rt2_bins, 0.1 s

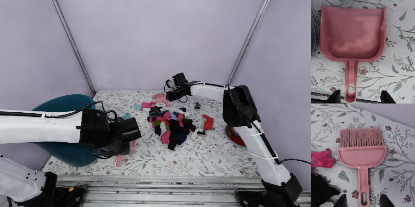R 569 -74 85, 61 36 -71, 50 -87 -1, 37. L 159 168 114, 35 5 -93, 13 -99 -1, 47. Camera -92 8 579, 77 2 -64, 2 -100 -1

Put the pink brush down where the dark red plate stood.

0 128 129 129 128 128 128 154 128 128 128 128 128 128 128
